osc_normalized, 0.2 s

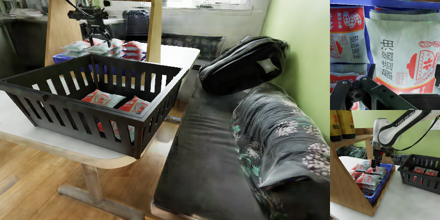R 723 289 147, 16 9 -98, -55 84 -1, 87. Camera 248 -528 323, 67 54 -51, 65 -76 4

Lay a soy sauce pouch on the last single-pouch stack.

[-0.159, -0.217, 0.126, -0.013, 0.011, 0.174, -0.99]
